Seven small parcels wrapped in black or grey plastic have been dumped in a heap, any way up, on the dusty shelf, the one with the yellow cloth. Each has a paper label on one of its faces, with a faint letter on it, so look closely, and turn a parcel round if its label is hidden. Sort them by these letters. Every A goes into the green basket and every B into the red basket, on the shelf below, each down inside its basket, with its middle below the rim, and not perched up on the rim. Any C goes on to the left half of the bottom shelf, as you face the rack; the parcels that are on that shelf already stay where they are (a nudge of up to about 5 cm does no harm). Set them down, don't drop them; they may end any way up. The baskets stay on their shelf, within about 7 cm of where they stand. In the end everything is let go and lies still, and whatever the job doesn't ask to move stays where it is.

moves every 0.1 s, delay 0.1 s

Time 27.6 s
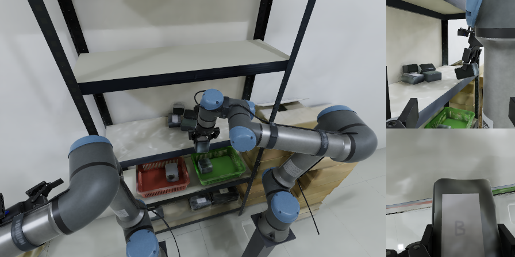C540 R504664414492596527598503517064 L393642344576493565565499424087

R471563470501493492490
R470566479504495493490
R468567493510497494490
R466567501513497495490
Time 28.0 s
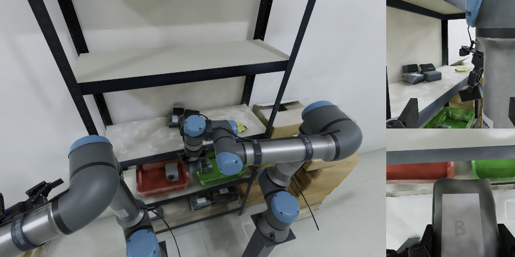C540 R493689405499595531597493524064 L393642344576493565565499424087

R464564513518497496490
R462563520520497498490
R461560526523498500490
R460559528524498500490
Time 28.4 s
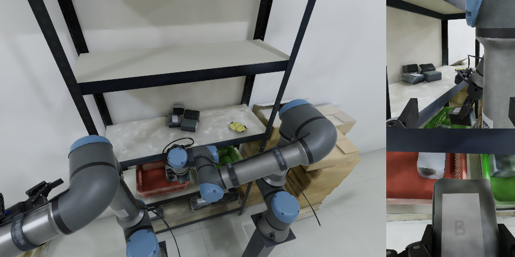C540 R479712411500585553596484525064 L393642344576493565565499424087

R460556531525498501490
R459555532524497502490
R458553535519498504490
R457552536515499504490
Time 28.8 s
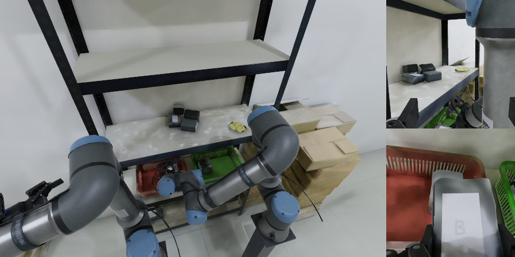C540 R463733423496565576595480522064 L393642344576493565565499424087

R456548540506501506490
R455546542499502506490
R454544544490501508490
R454545543486500508490
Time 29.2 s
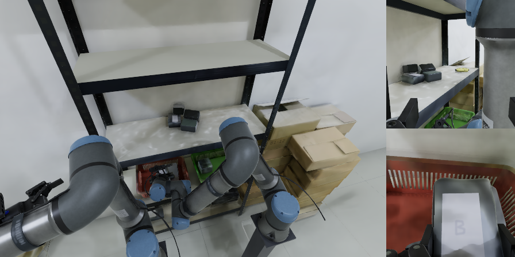C540 R446750438492564577597487520064 L393642344576493565565499424087

R458541538484499507490
R462538533485498505490
R471532524488498503490
R477528519490498501490
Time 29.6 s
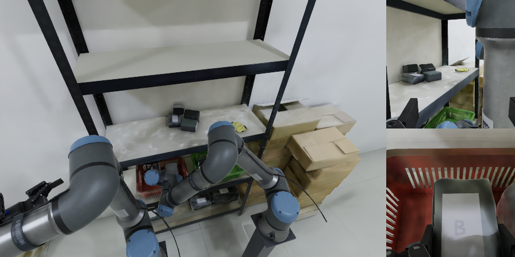C540 R432765450486577563597499524064 L393642344576493565565499424087

R487523510494499500490
R493522505497499500490
R498518501
R499514501
